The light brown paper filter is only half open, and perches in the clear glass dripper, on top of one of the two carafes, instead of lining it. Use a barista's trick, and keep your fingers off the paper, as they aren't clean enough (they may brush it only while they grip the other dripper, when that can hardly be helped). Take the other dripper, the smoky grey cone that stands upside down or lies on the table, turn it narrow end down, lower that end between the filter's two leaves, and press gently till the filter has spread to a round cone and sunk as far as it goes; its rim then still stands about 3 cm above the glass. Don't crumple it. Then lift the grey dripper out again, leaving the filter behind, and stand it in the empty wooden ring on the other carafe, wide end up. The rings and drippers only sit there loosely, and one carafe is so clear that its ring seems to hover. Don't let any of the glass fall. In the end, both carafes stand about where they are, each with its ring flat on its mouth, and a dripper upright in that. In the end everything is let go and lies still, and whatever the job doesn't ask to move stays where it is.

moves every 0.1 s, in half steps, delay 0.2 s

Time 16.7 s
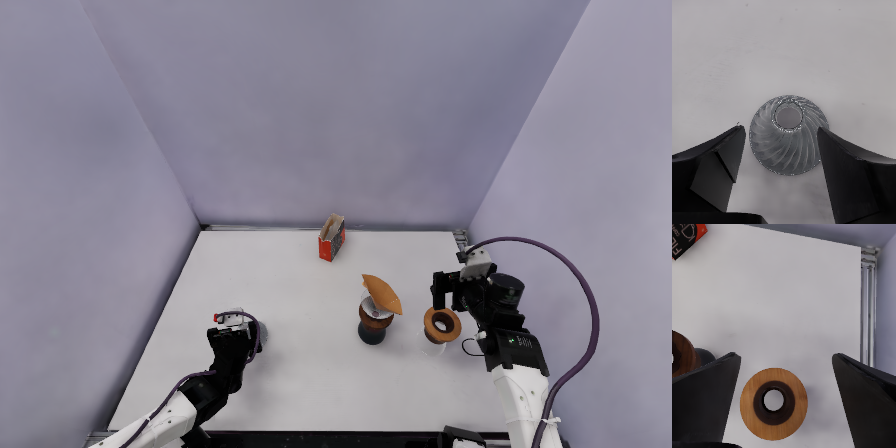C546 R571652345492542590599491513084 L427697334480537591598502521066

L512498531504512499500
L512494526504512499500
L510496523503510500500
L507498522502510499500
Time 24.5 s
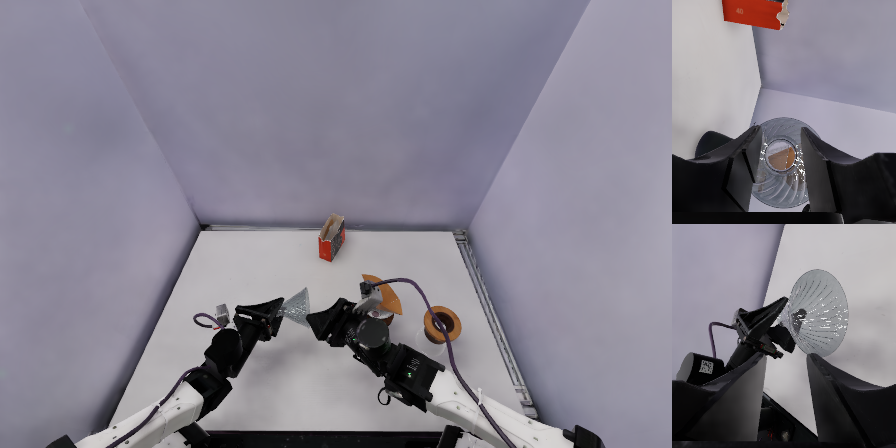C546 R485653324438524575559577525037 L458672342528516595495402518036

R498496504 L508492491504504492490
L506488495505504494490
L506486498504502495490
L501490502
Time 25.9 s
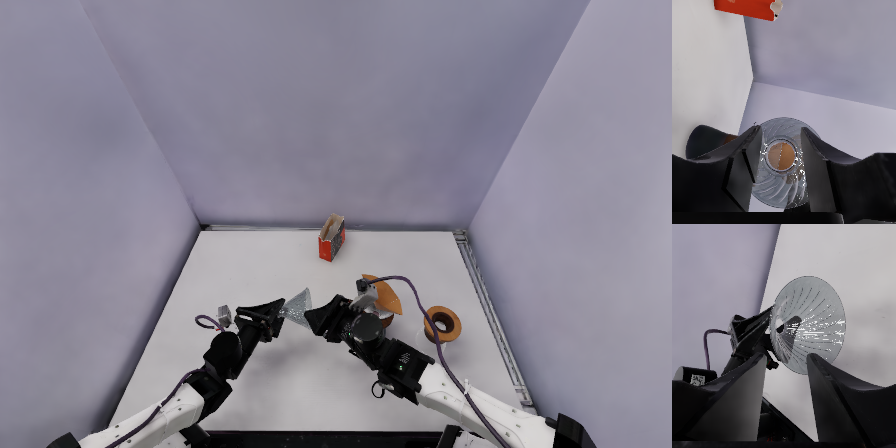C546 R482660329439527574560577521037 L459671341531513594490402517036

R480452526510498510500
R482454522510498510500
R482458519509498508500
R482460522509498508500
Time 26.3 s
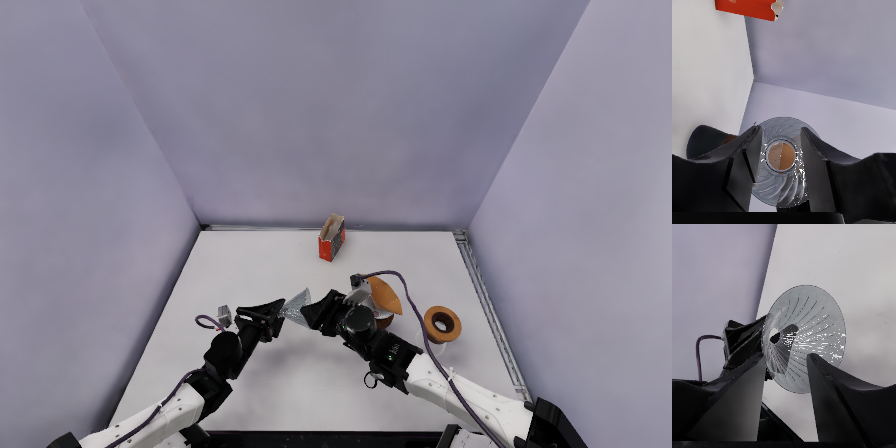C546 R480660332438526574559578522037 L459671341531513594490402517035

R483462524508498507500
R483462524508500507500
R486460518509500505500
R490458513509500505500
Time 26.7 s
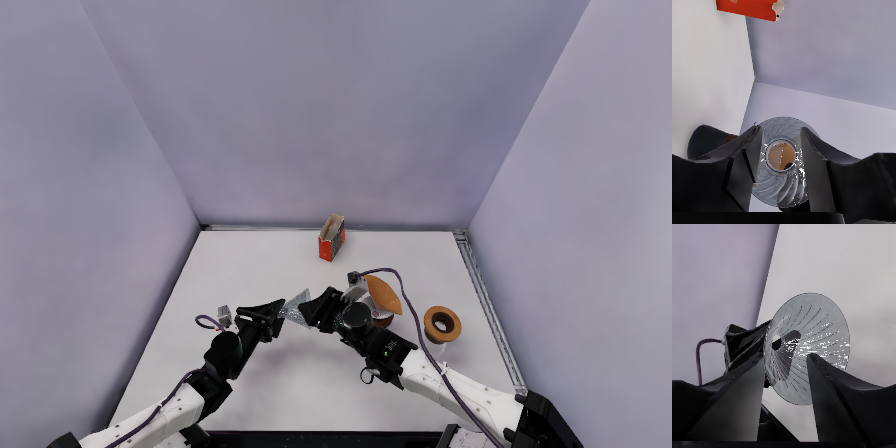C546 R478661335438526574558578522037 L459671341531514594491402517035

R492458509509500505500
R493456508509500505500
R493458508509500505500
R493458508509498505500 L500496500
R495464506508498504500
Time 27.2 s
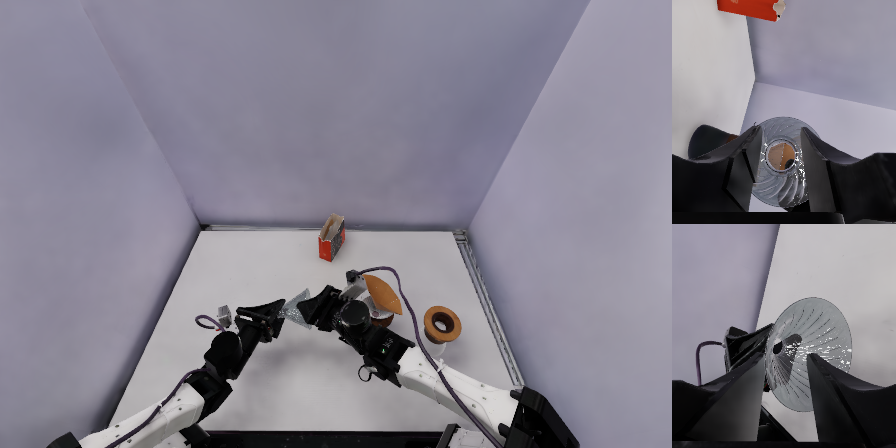C546 R477660335437525574558578522037 L459672341531514594491402517035

R498478504
R501494502
hold
hold
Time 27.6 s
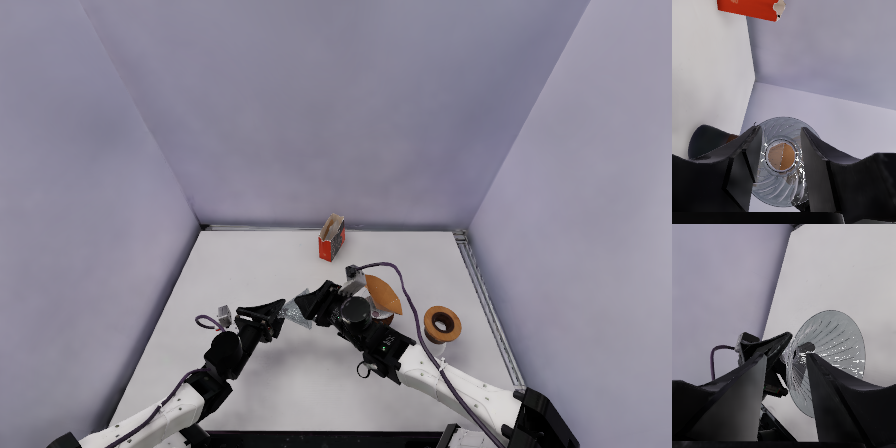C546 R477655336437521574556579525037 L459672341531514594491402517035

hold
hold
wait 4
R502502499498500501463
R502502499498500501463
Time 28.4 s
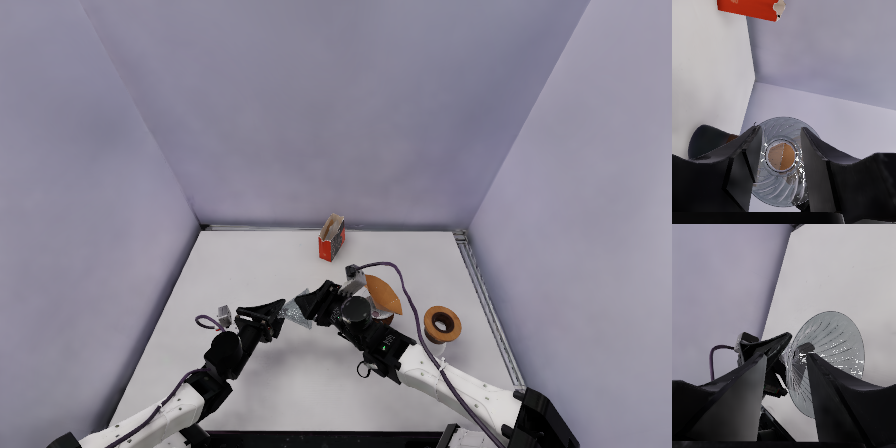C546 R477655336437521574556579526037 L459672341531514594491402517035

R500502500498500501477
hold
hold
hold
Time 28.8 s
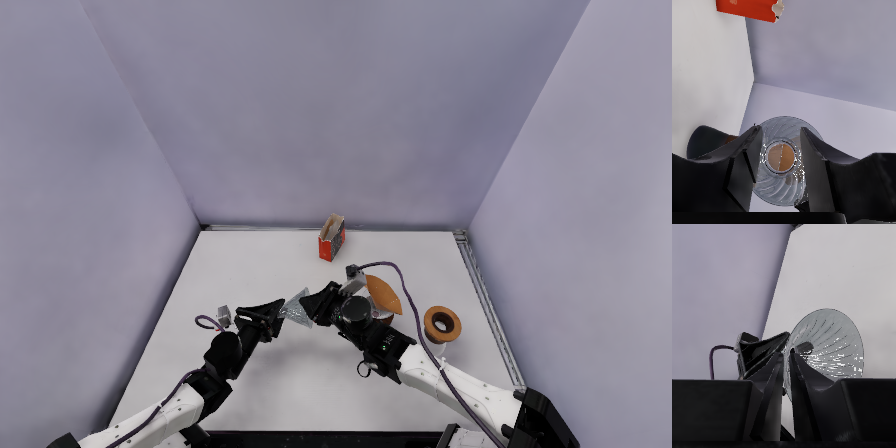C546 R477656336436522574556579525005 L459671341531513594490402517035

L502500499501502502533
L502500499501500502533
L502500499501502502531
hold
L500506500
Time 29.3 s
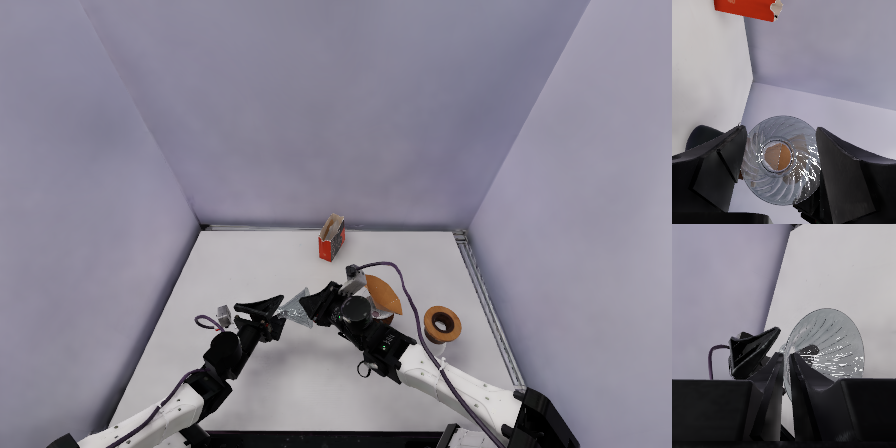C546 R477656336436522574556579525005 L459670341531512594490402516066

L502508499
L500508500
R501496492508496494496 L498506494
R501490484513494487496 L494506489
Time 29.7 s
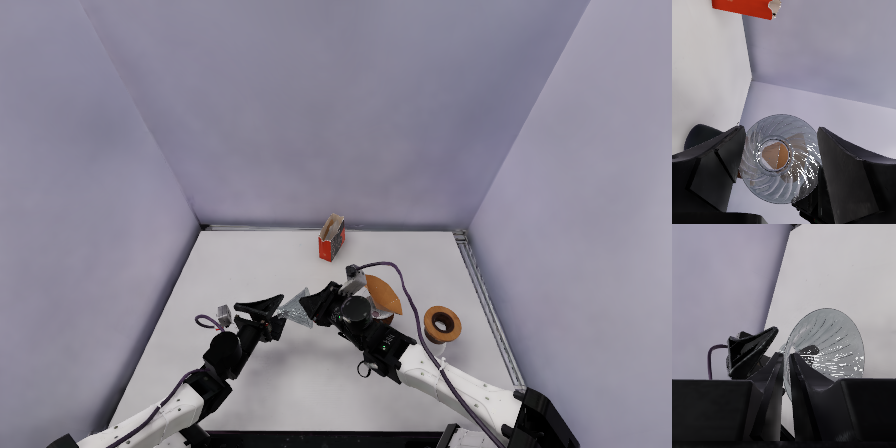C546 R477656336436522574556579525005 L459670341532512594490402516066

R503482475523488477496 L491504479
R506474465529484469496 L486508473
R508464458536480462496 L484518467
R512466460538478455496 L482526464494498502500
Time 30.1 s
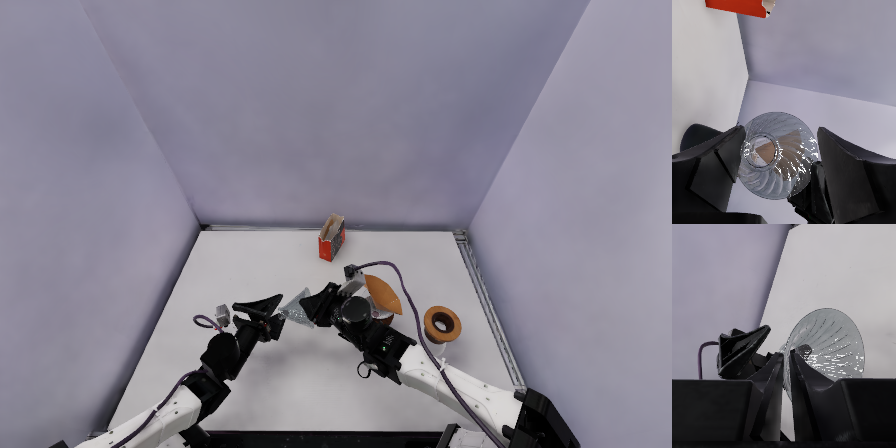C546 R477654334435520573559573533005 L459667339533509594489402514066

R516472465540480451496 L476536466491496505500
R518472468539482449496 L474542470489494506500
R522468470539482449496 L472544471489494506500
R521452471542482452496 L474552470488494507500
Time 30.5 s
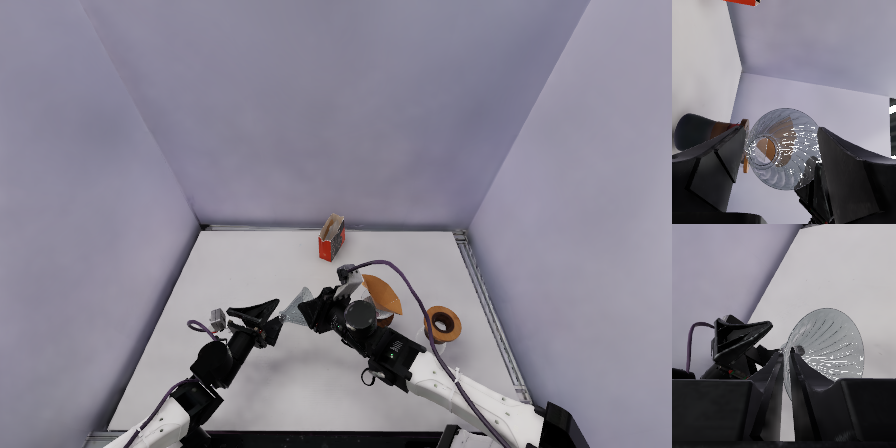C546 R478650329431520569567554551005 L457663334535505594487401510067

R523430472545482457496 L475564471483494511500
R525420470546482459496 L476566473483496511500
R530416474545486457496 L475566474481496512500
R536414477544488456496 L475572474481496512500
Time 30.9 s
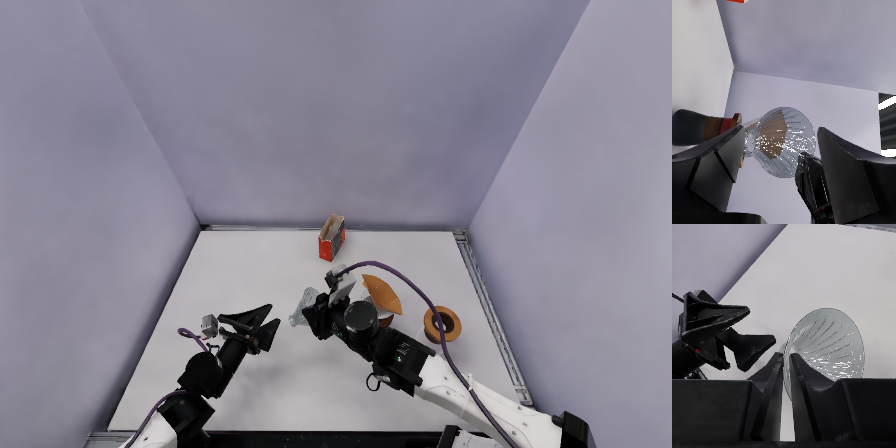C546 R480645325429524566570529565005 L455661329535501594485401507067

R546412484542492452496 L476574476480496513500
R554410488539496449496 L476576476480498513500
R565410492533502449496 L478576479479498512500
R572416497528506448496 L482580481477498513500
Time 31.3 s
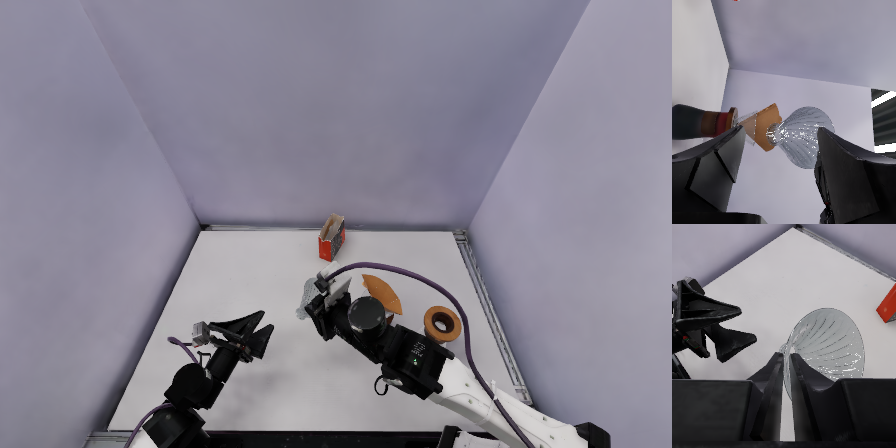C546 R483633322429525566569503573005 L451659324535499594484401505067

R562442502519508452496 L486578485477498513500
R568466513509516450496 L487576487477500513500
R573478519502520448496 L486570485477500513500
R569484517499520453496 L490566487479500512500
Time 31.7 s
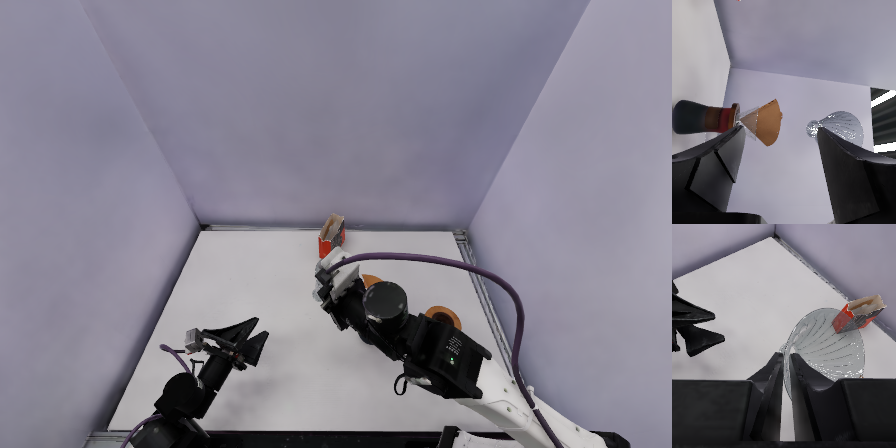C546 R491617322435527571569482570005 L449660321535500594485401506067

R580484524496526452496 L493556491477500513500
R591494528493530452496 L495546494475500514500
R579504527492526458496 L496538495479500512500
R578520528491522456496 L499518498482500509500
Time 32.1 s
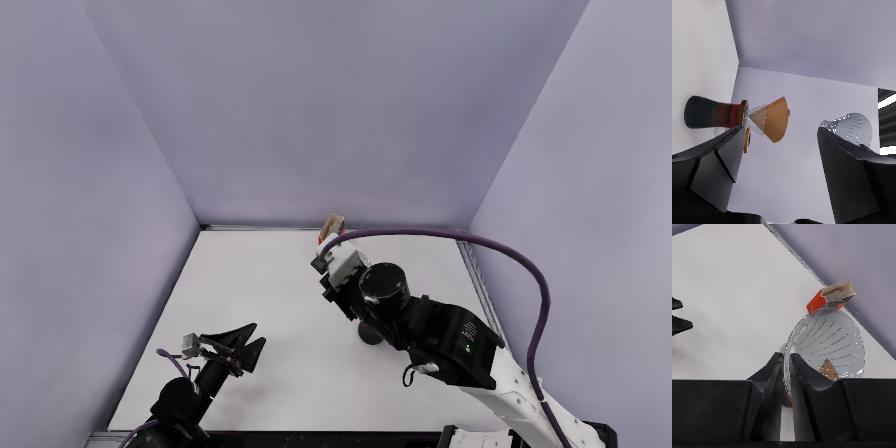C546 R498611325446538575570470565005 L448664318535506593488401511067

R571532523491518456496 L501516502483500508500
R567528524492516458496 L502516503481500508500
R555520518494514467496 L502520503483500508500
R547518514495508468496 L501520502485500507500
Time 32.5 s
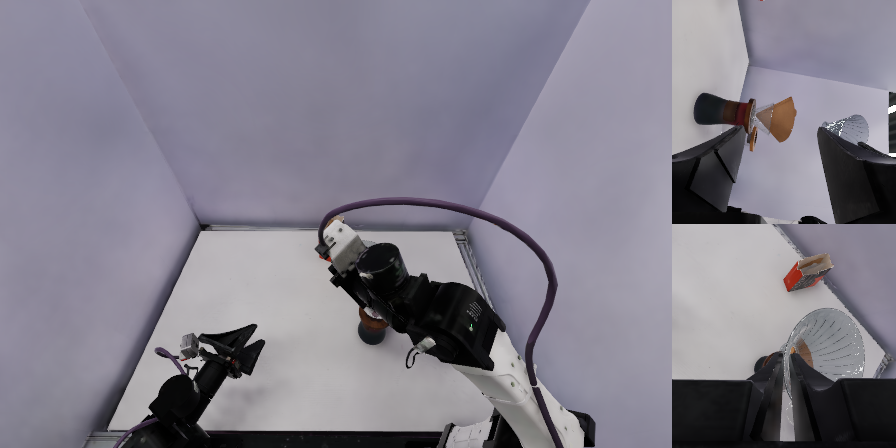C546 R506614329460549578570462560005 L448663318536511593491402515067

R541514514496504472496 L501520502487500505500
R538514513498504474496 L501520502487500505500
R535514513499502476496 L501518502488500504500
R530512509497500477496 L500518500488498504500
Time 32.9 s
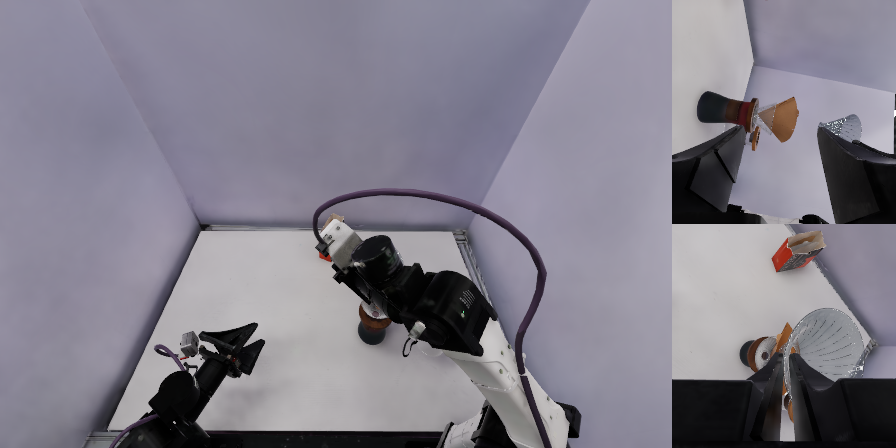C546 R510616332467555577567456560005 L448662318536513592492402517067

R529512511498500478496 L500518500488498504500
R527512512498500478496 L498516501488498504500
R522510508498500481496 L500516503488498504500
R518506504497500487496 L498520504488498504500
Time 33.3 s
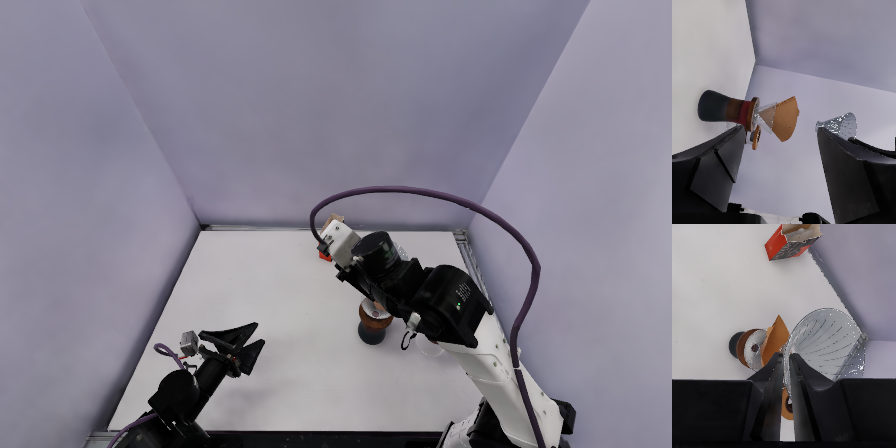C546 R512618333471558576563452561005 L448661318536514592493402518067

R514504502499500488496 L498522504488498504500
R516500501499502493496 L497522502490498503500
R514498499501502494496 L498522501490498503500
R514498499501502494496 L498518501491498502500
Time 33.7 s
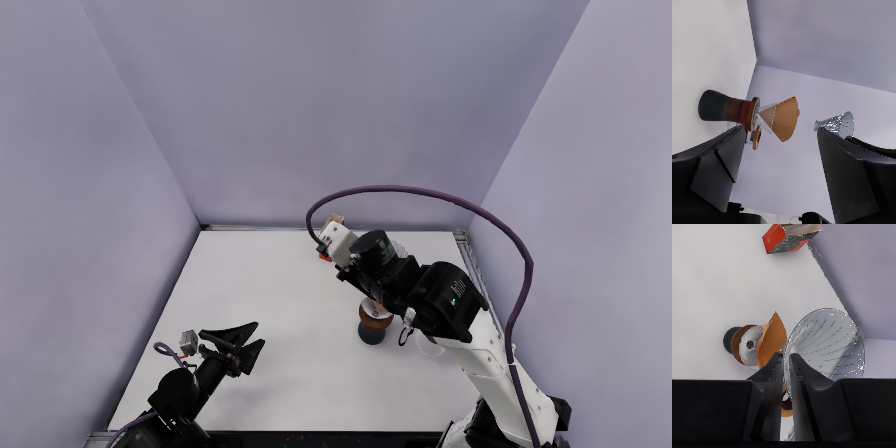C546 R512619334472560575561450562005 L448662318536516592494402519067

R513498500 L498512501493498501500
R510498500 L498506501
R508498501
R506498501
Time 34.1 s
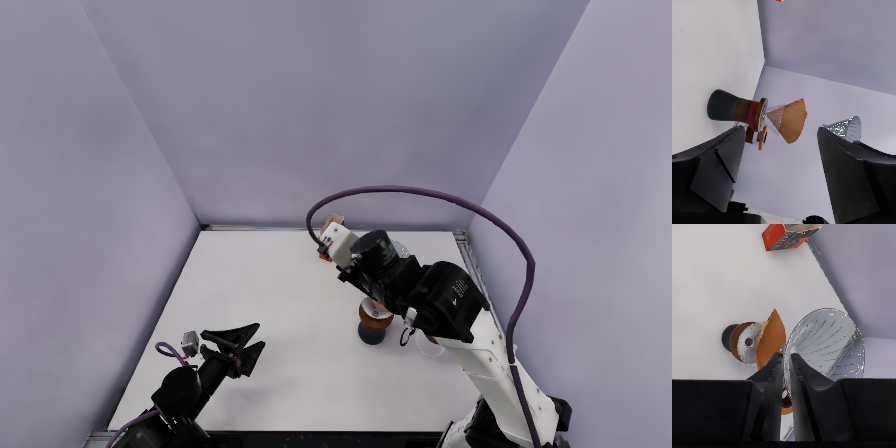C546 R513619334473560575560449562005 L448664318536520591495403524067

R504498502 L498496501
R502498503 L498496501
L498496501
hold
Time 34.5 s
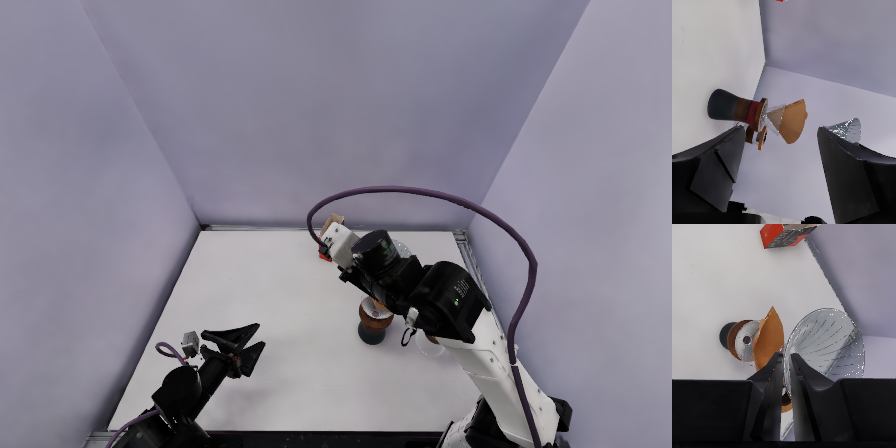C546 R514619334474560576560449561005 L448664318536520591494403524067

hold
hold
hold
hold
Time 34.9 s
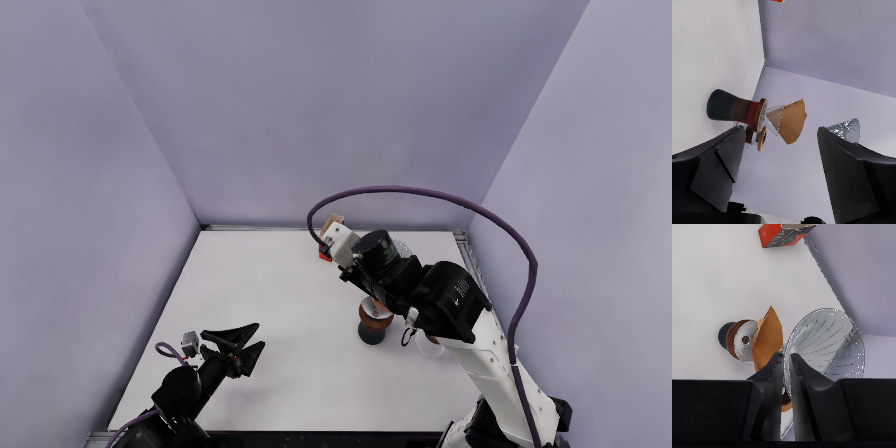C546 R514619334475560576560448561005 L448664318535520591494403524067

hold
R497504500
R497510500
R496516498
R496520498
R499514496
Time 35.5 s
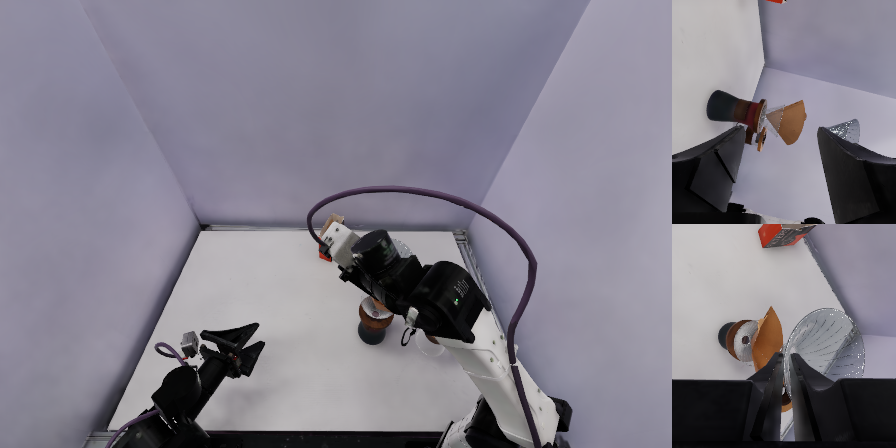C546 R514620334475561575560448561005 L448664318535520591494403524067

R499506493503500508496
R500504490505500509496
R500504490503500508496
R498506491503500508496
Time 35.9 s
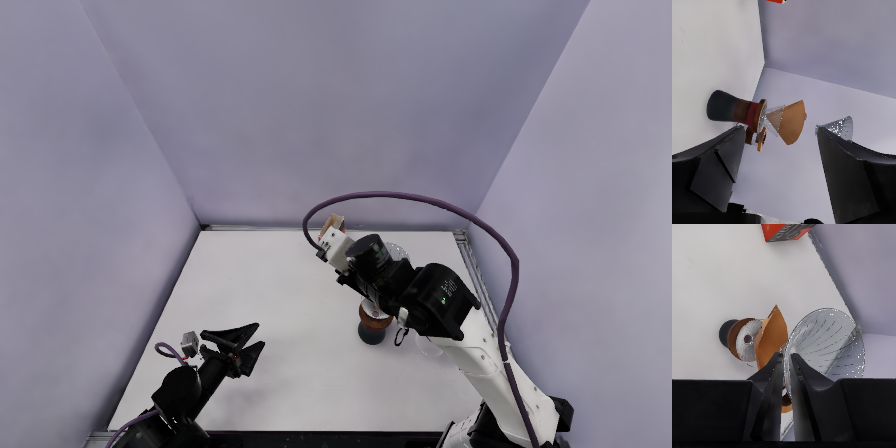C546 R514624334476562575559448562005 L448664318535520591494403524067

R497510492503500508496
R497512492502500506496
R497512492503500508496
R497508492503500508496
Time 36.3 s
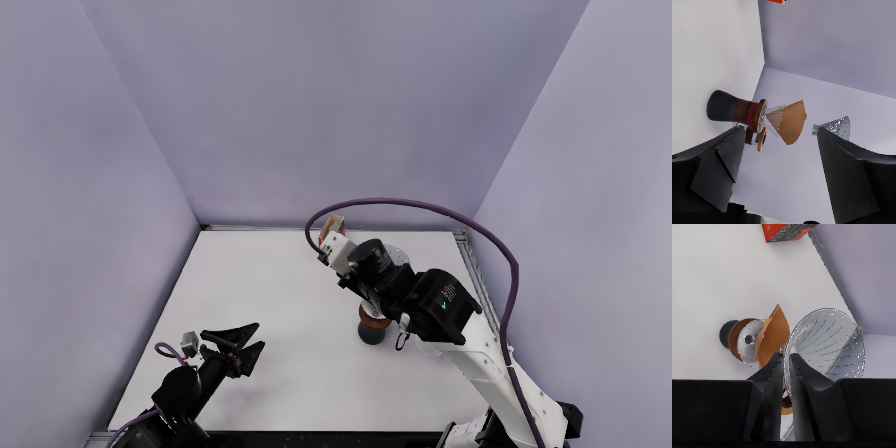C546 R514626334476562575559448562004 L448664318535520591494403524067

R497510492503500508496
R497508492503500508496
R498510494503500508496
R498512494503500508496
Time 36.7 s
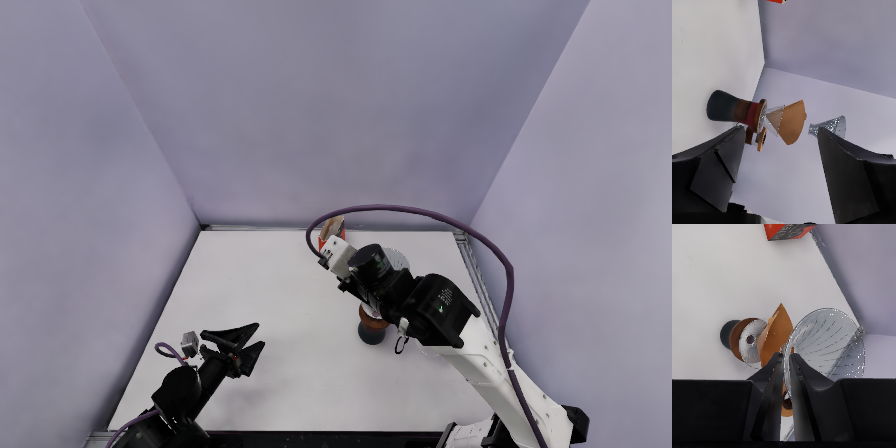C546 R514628334475561575559448562004 L448664318535520591494403524067

R498512494503500508496
R498512494502500509496
R498510494502500509496
R497512492502500509496
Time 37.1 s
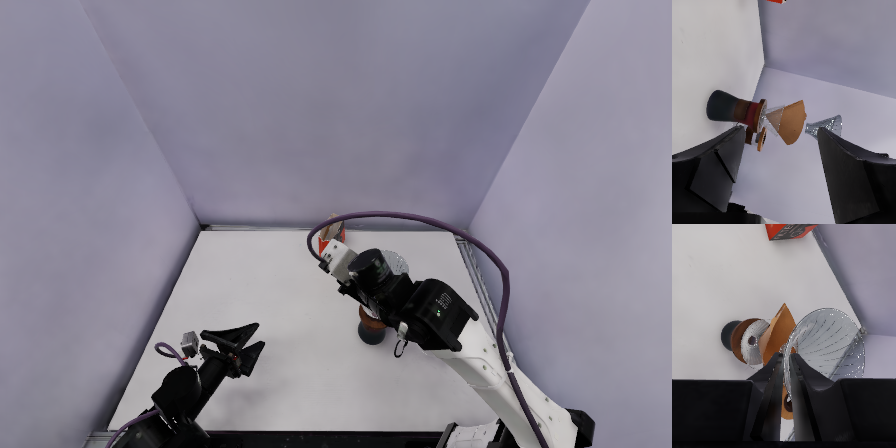C546 R514631334475561575559448561004 L448664318535520592494403524067

R497514492502500509496
R497514492502500509496
R497514492502500509496
R497514492502500509496
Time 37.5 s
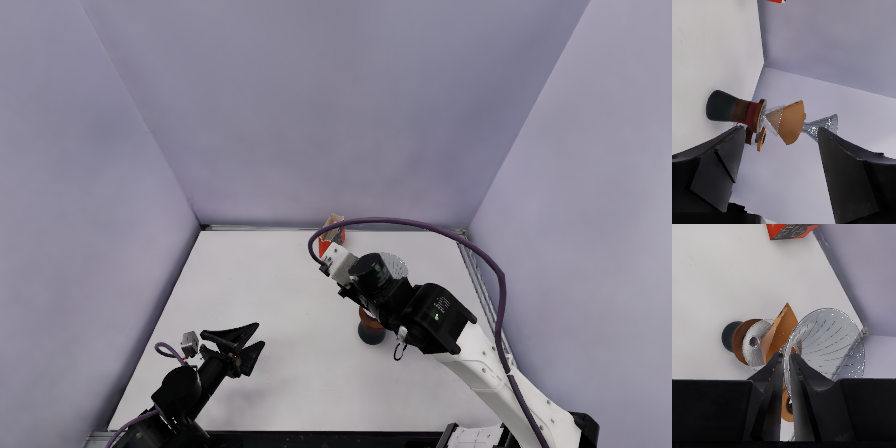C546 R514633334475561575559448561004 L448664318535520592494403523067

R498512494502500509496
R498514494501500507496
R496514495502500509496
R499514496501500507496
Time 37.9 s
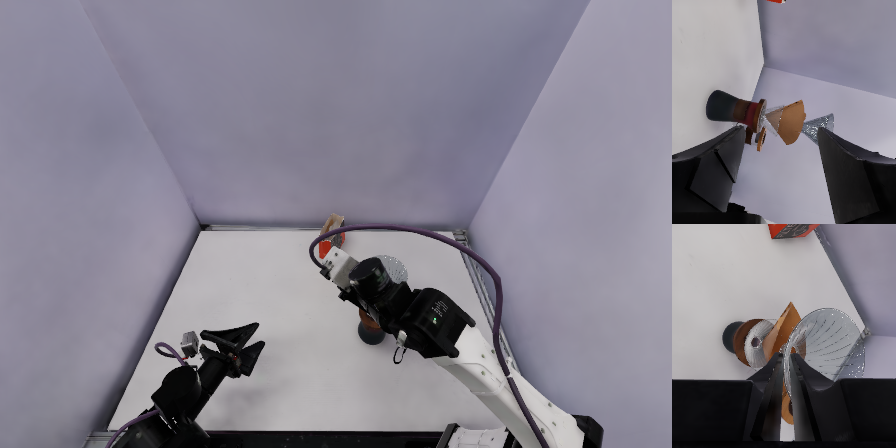C546 R514635334475560576560448561004 L448664318535520592494403523067

R499516496501500507496
R499516496500500510496
R499516496500500510496
R499516496500500510496
